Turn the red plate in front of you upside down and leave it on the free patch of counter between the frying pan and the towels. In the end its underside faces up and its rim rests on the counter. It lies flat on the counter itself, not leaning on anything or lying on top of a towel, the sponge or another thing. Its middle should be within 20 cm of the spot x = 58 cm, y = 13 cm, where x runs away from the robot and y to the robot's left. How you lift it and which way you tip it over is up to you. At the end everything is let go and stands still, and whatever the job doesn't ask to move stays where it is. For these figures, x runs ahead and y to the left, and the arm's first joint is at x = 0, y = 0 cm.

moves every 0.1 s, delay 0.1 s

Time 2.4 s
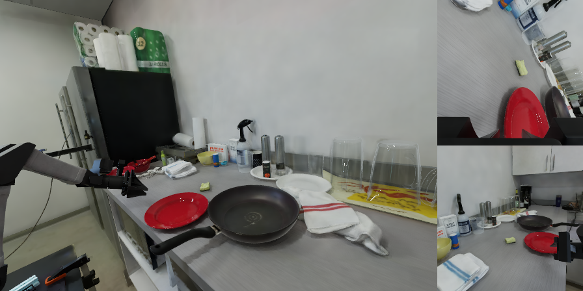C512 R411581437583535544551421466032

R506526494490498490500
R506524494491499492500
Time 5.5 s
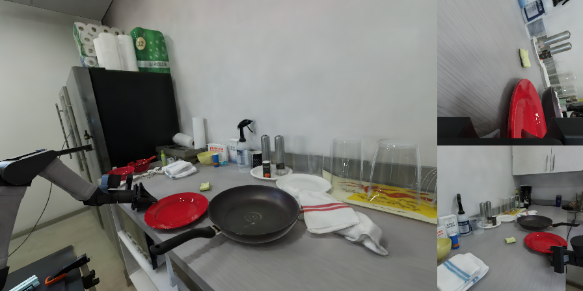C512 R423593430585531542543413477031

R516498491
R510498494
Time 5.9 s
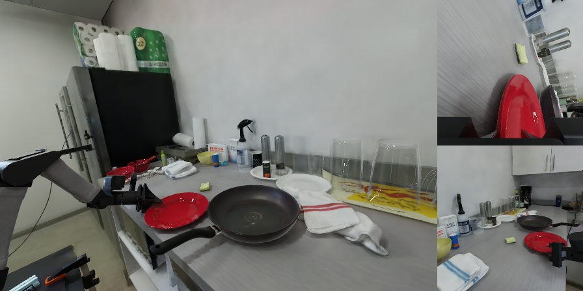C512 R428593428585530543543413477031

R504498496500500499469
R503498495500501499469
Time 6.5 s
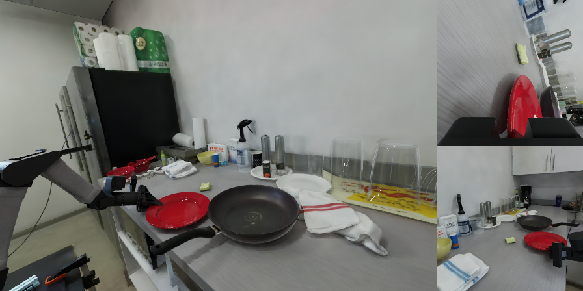C512 R429593427585530544542412479006

R499485498503503504494
R498473497505504507494
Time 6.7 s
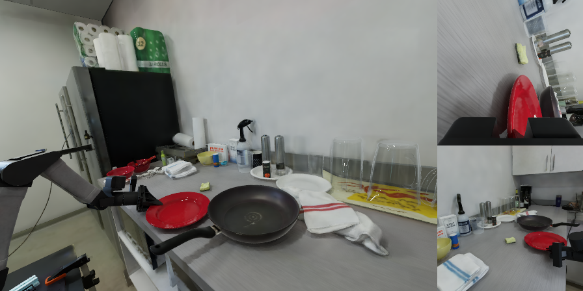C512 R429593427585530544542412478006

R495455497509507514494
R494443500513510519495
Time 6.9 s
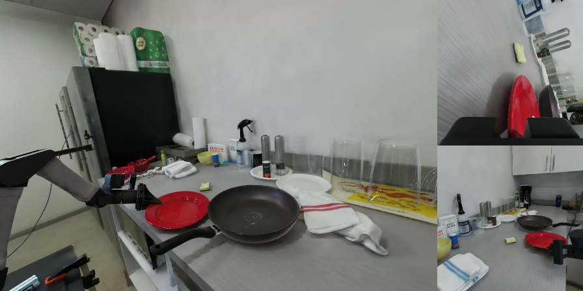C512 R429589426585531543544414476004

R492439502514511522500
R489441501514511524500
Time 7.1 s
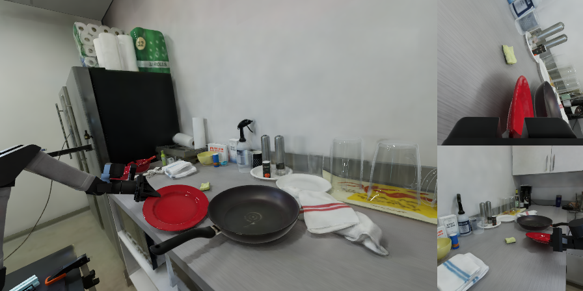C512 R429580427584535541550420467003

R487446497512511524500
R487446494512511523500
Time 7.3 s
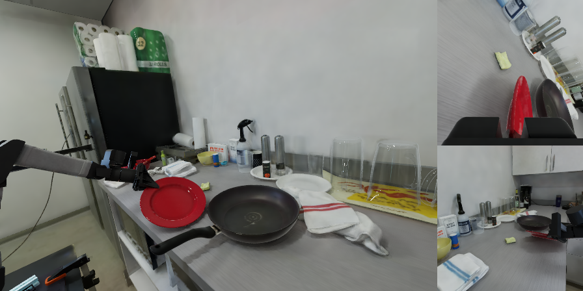C512 R428572429582541541557429458003

R488446492513512522497
R487445491514512521497
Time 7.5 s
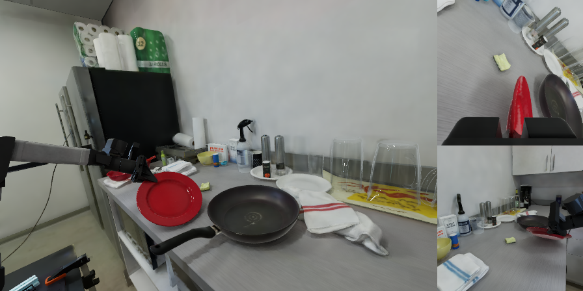C512 R427565429578548539562440450003

R487449492515512520497
R487455494516512520497
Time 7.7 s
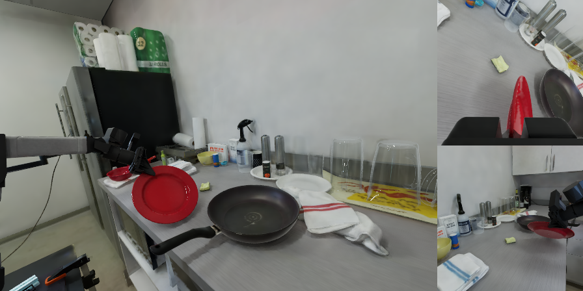C512 R427559429576552539564448444003

R486465497515512520497
R487474499514512521497
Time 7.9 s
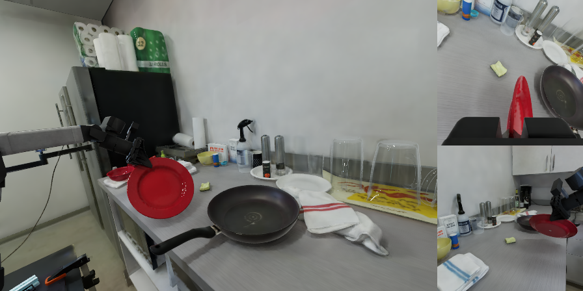C512 R425548428573555540564463433003

R488483504514511521497
R488488506514511521497
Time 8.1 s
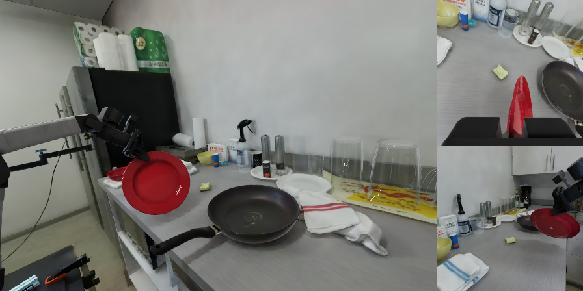C512 R424541428571557541563475426003

R489490508515511521497
R490488511517511520497
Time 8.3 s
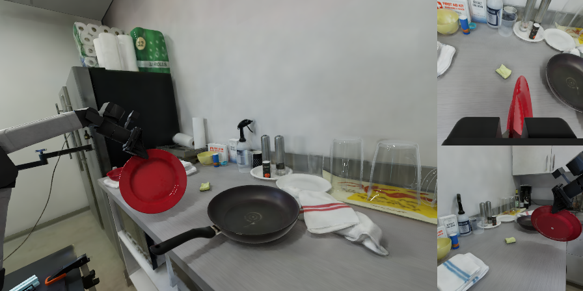C512 R423539428567561542561487422003

R491488514518510518497
R492489516519509517497
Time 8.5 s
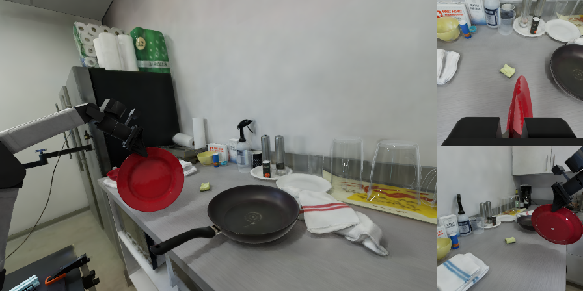C512 R422537429564564543557499418003

R493494514514506512497
R495496512509504508498
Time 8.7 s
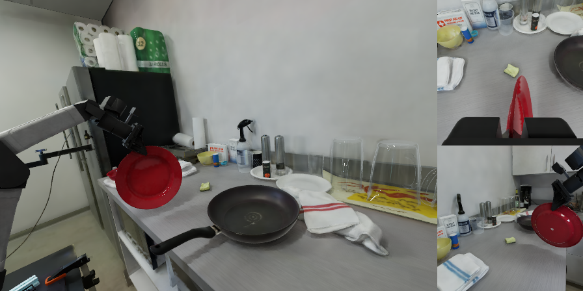C512 R421536430561565546553510415002

R497497510505502504498
R498496509504501502498
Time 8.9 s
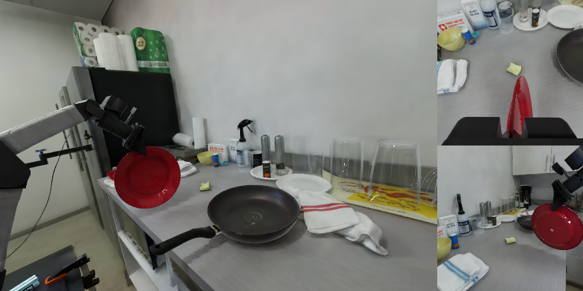C512 R421536431559566546550514415002

R499495509503500501498
R499494509503500500498
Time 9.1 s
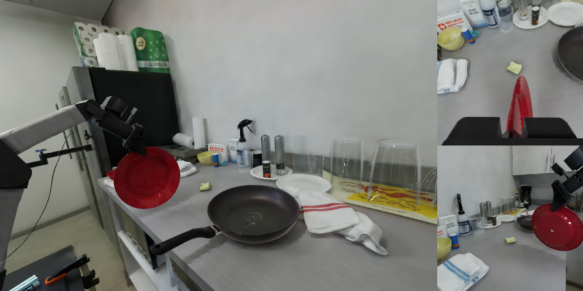C512 R420537431559566546550515415002

R500495508503500500498
R499497505
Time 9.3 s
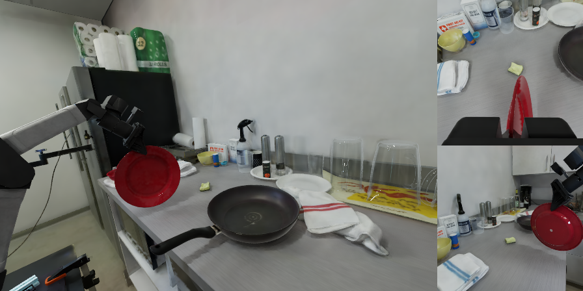C512 R421536432559566547549517415002

R498498504
R499499503
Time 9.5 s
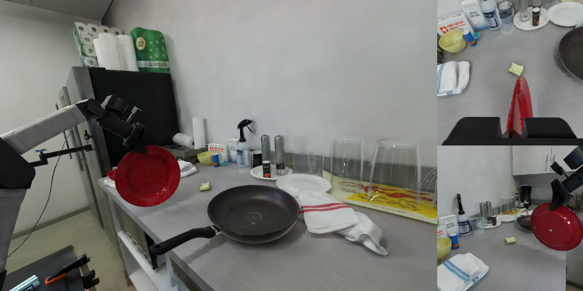C512 R421536432559566547549517415002

R499499502
hold
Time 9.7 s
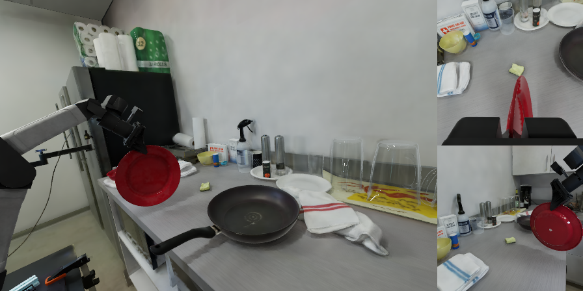C512 R421535432559566547549518415002

hold
R500498505505502503498
R500497509509504506498
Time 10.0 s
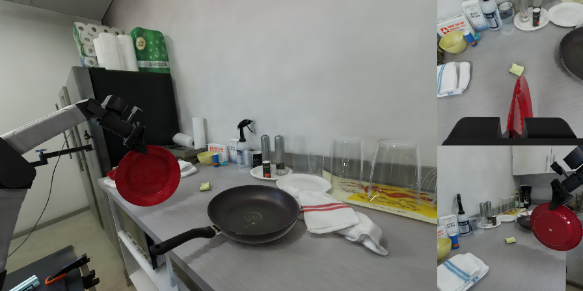C512 R421535432559566547549518415002

R501496516515507510498
R502496521519508511498
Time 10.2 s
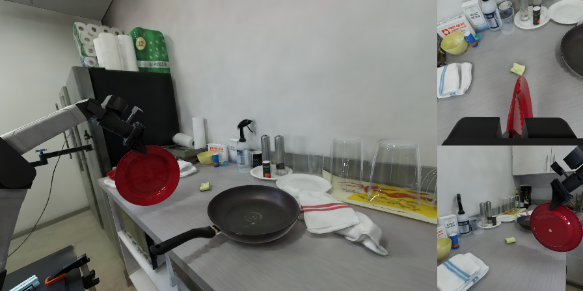C512 R420536433558566548547522414002

R506497524522509512498
R510498527524510512498
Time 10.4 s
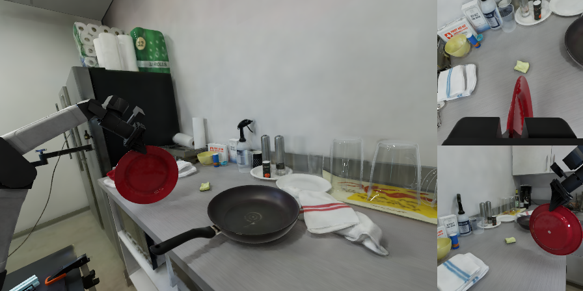C512 R419536436555566551542531414002

R512502526525510512498
R512499525528510511498
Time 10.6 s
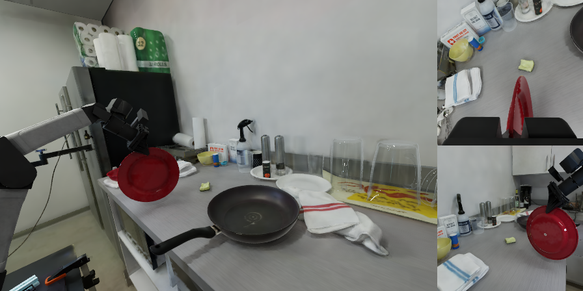C512 R420539439553566553535540415002

R512497523530510509498
R510495518531509509497
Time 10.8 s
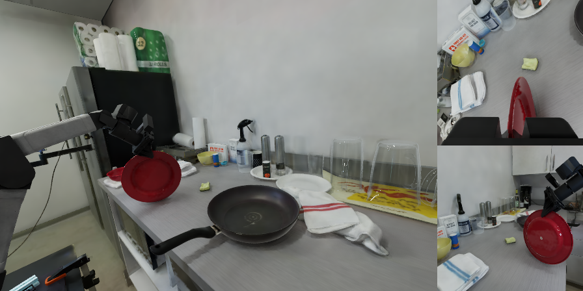C512 R423543443553564556527550418003

R509504515531508509497
R508512513530507510496
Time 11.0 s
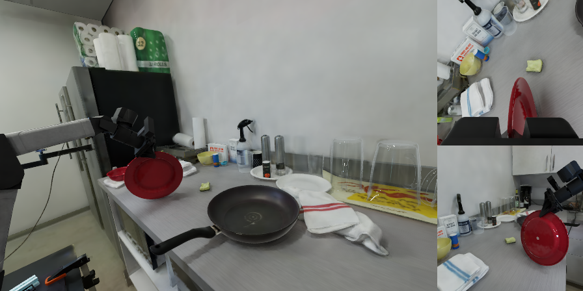C512 R425544444554558561521561424004

R507520503530506510497
R507522496530505508497
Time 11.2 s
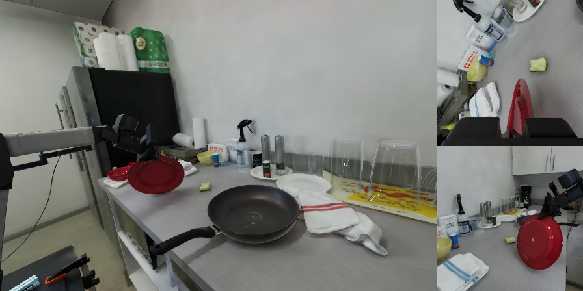C512 R426548446555552566514571432003

R505526483524503506497
R505527477518501504497
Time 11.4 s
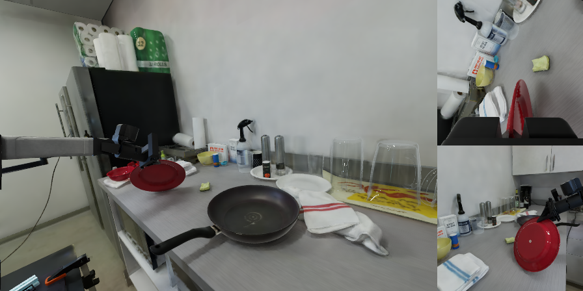C512 R428553444555545570508581442003

R503521477512499502497
R501527476507498500509
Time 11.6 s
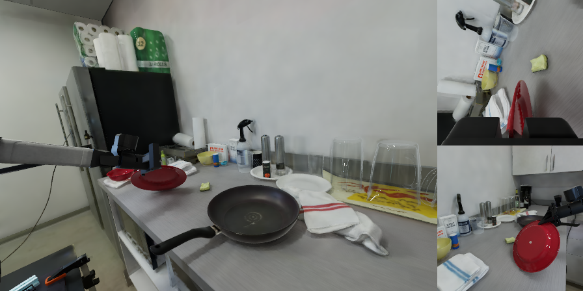C512 R430556441555539574505587451003

R501534474502498499500
R501540471
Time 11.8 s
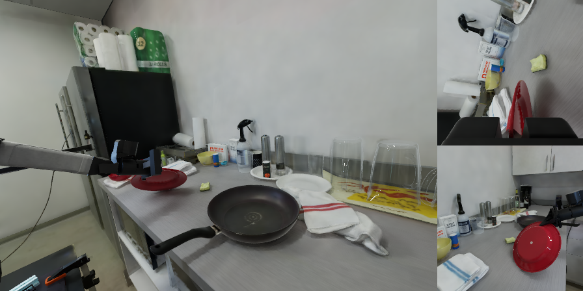C512 R430558440554536576505589455003

R501549471496499500514
R500555472495500500509
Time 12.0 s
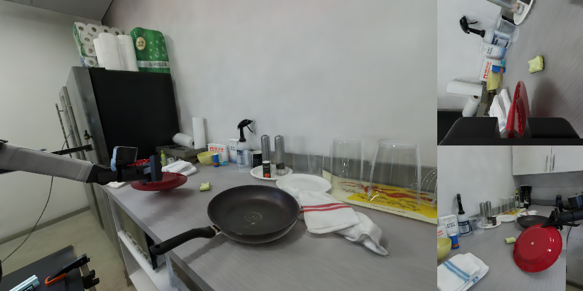C512 R431563436554533577505591458007

R500555475495499500500
R500546483498498498511
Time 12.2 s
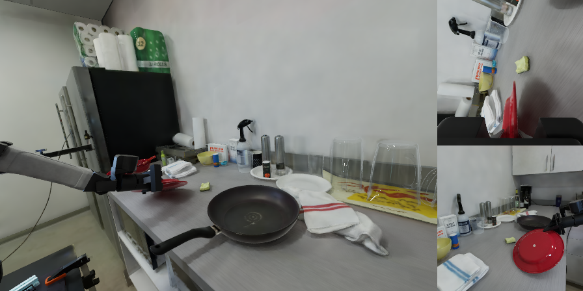C512 R432570431555535576503590456017

R499544488498498498513
R498546488496498499508
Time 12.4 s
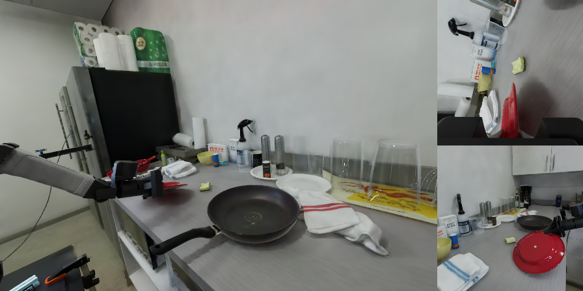C512 R432573430555534576504590457020

R497537491498498499500
R498523493499498497500
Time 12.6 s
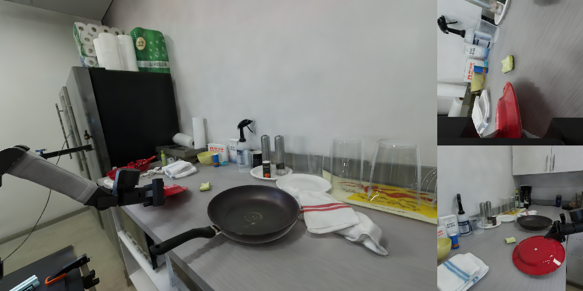C512 R433582428555536575503589455030

R496522493499498498511
R495524493498498499511
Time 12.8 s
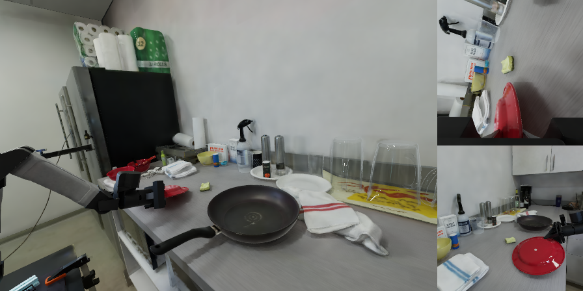C512 R433583428555534576504590456032

R495526493497498500506
R496525493497499500500
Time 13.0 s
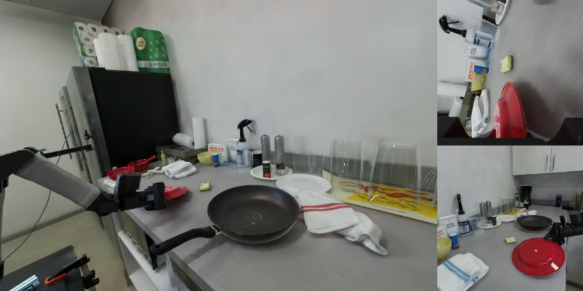C512 R433585428555534576505590456042

R496522493
R496521493
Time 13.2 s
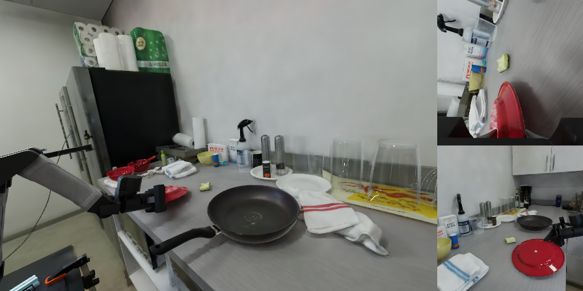C512 R433587428555535576504590456039

R496520493
R496517493
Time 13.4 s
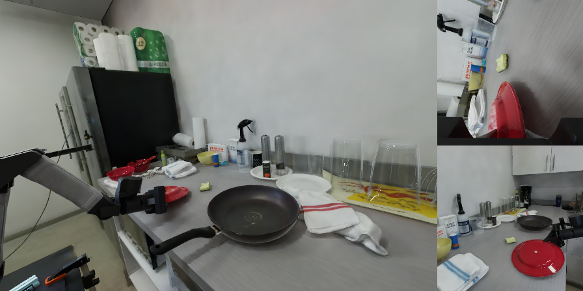C512 R433588428555535576505590456039

R496514493
R496513493
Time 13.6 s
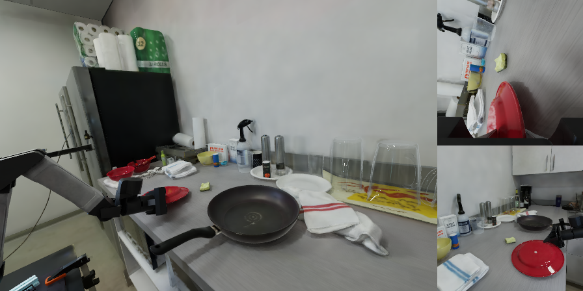C512 R433589428555535576505590456039

R496513492
R495514492
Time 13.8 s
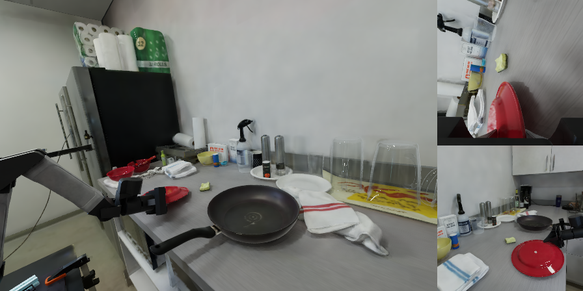C512 R433589428555534576505590456039

R496513493
R499508495
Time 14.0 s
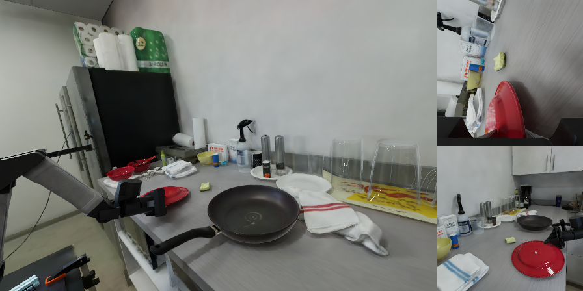C512 R432590428554535576505589455040

R500504497
R500502498
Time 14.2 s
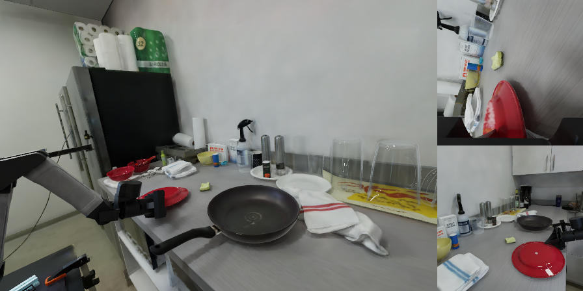C512 R432591427554535576505589455040

hold
hold
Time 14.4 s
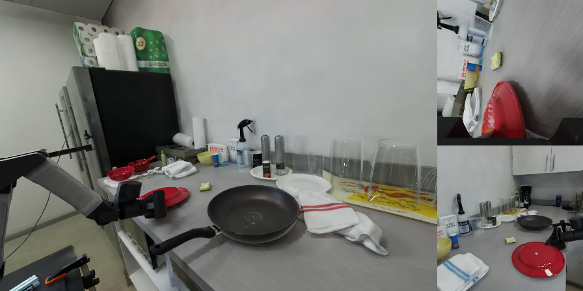C512 R432592427554536576506589454040

R501500494495500499504
R503500488490500498500
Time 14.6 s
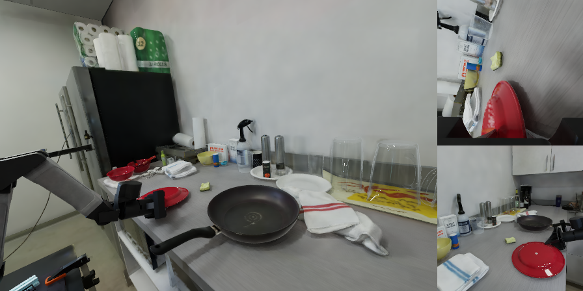C512 R432592427554536576506589454041

R505500480487500498506
R506498474485501499500
